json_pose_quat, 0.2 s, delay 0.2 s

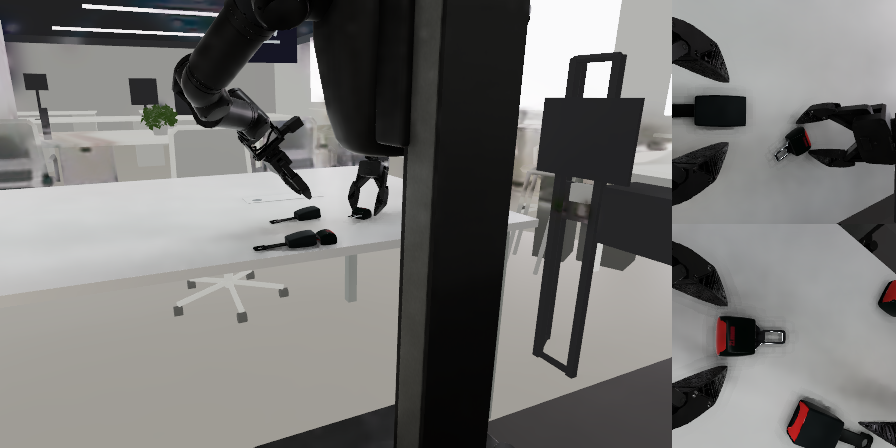R 478 -187 12, -18 30 -94, 87 49 -1, 73. L 527 -9 74, 1 -61 -79, -100 -3 1, 73. Camera -782 470 373, 88 -39 -27, -41 -91 0
{"right": {"position": [0.478, -0.187, 0.012], "rotation": [0.154, -0.498, -0.849, -0.086], "gripper": 0.073}, "left": {"position": [0.527, -0.009, 0.074], "rotation": [0.229, 0.679, -0.659, 0.229], "gripper": 0.073}}

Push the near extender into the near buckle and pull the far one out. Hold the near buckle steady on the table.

{"right": {"position": [0.480, -0.188, 0.018], "rotation": [0.152, -0.498, -0.849, -0.088], "gripper": 0.084}, "left": {"rotation": [0.228, 0.679, -0.658, 0.230], "gripper": 0.074}}
